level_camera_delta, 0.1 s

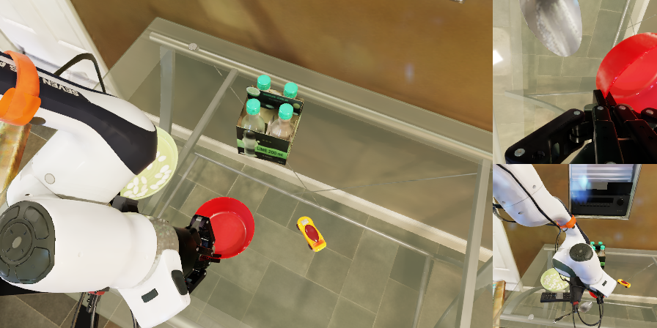R -61 585 108, 37 92 13, 27 -24 93, 4. Camera 633, 0 89 45, 100 0 0

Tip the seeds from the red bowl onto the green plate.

R498501500500500501526
